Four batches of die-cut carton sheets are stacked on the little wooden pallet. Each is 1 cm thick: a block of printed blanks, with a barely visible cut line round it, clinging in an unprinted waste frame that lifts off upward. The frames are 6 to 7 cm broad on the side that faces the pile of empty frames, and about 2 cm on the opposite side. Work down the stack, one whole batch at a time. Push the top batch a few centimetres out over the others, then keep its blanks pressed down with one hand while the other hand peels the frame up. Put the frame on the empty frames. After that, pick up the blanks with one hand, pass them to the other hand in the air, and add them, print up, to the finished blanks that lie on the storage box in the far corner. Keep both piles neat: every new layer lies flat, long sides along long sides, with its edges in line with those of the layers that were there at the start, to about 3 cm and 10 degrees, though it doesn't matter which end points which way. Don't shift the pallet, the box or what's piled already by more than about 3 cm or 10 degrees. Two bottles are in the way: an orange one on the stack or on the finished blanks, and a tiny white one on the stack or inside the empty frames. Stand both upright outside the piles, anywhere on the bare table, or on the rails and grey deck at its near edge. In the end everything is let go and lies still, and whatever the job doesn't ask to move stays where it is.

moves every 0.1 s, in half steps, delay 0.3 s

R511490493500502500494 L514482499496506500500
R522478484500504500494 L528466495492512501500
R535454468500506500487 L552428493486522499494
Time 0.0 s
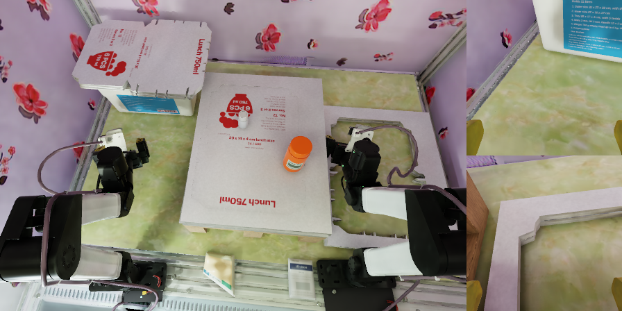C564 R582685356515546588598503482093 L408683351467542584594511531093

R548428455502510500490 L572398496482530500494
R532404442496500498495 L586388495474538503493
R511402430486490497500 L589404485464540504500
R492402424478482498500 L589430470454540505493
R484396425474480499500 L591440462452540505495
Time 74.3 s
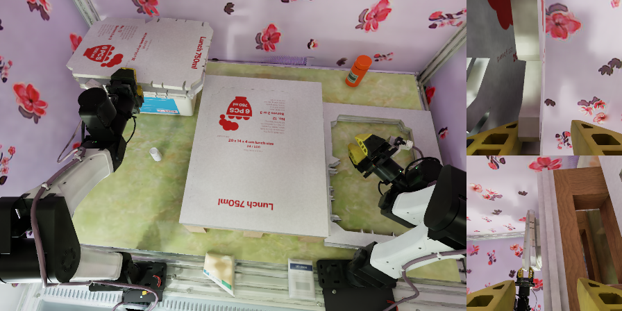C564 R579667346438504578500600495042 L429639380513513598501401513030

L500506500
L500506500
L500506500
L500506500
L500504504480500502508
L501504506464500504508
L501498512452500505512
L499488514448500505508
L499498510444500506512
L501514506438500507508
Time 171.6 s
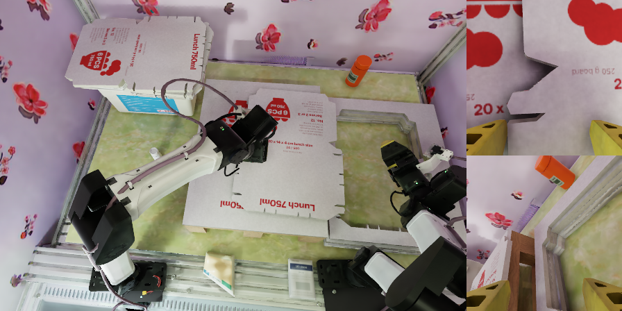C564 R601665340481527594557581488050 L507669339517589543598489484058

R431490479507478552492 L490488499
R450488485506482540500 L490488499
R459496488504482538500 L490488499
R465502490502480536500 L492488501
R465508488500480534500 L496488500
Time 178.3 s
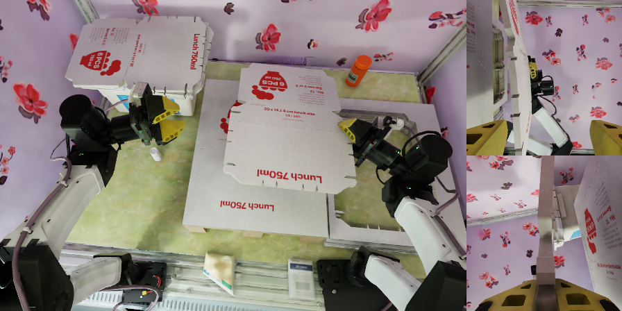C564 R558641344426505567494599485008 L469623337597502524501400503058

R451400535534470494492
R459404528536472494492
R460406524534472496492
R465410516534474496492
R469414509532474499492
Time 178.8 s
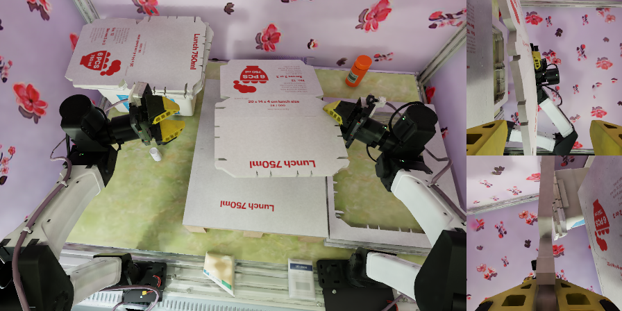C564 R549637352418507557497598482008 L469623337597502524501400502058

R473414507534476498492
R472414505534476500492
R474414503534476500492
R474412501534474500492
R476410501534474500492
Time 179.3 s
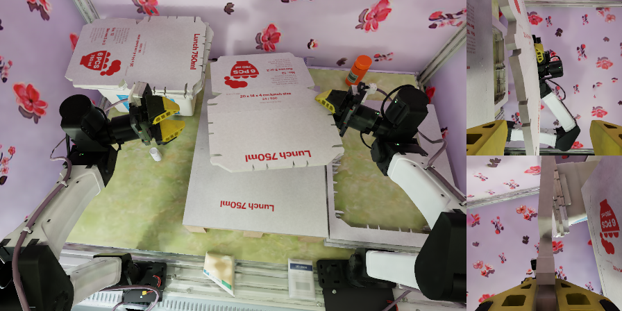C564 R544635358415509552499598482008 L469623337597502524502400501058

R476410499534474500492
R477414492534476500492
R481418488534476500492
R482420486534476502492
R484418486534478502492
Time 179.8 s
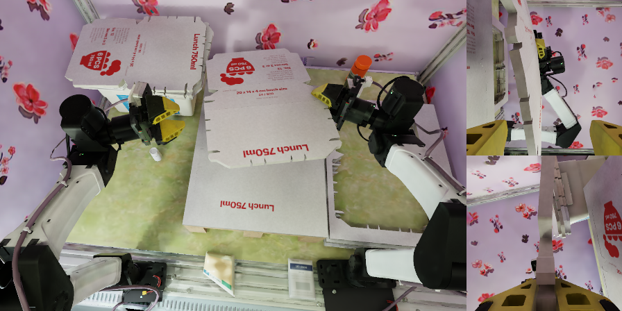C564 R542634361414509550500598482008 L469623337597502524502400501058

R486416485534478502492
R486414485534478502492
R486420485532478503492
R488434483528482503492
R490456485524486501492
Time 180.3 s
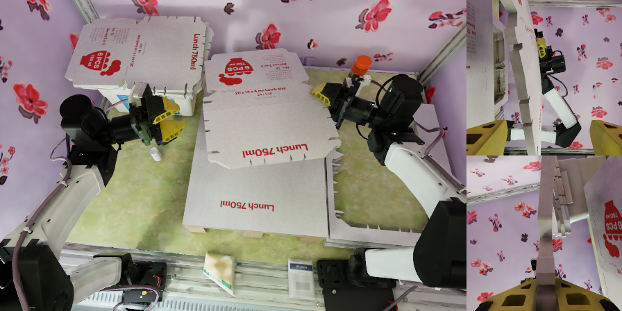C564 R542633361413509549501599483008 L469624337597502524502400502058

R495474488518490500492
R500482496512496501492
R502488502508502501492
R505494508504504500492
R505500510502506500492
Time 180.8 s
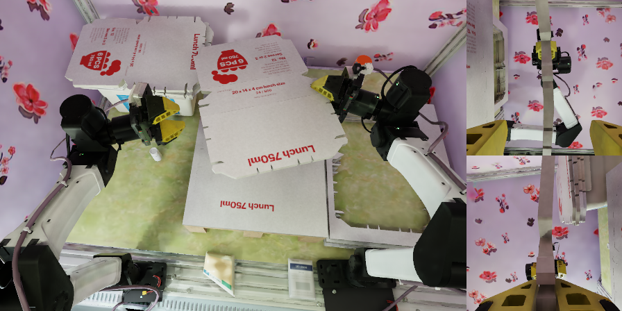C564 R539625358409503540500600494008 L469624337597502524502400502058

R505504510498506500492
R503504510498506500492
R503506508
R503504508
R503504506
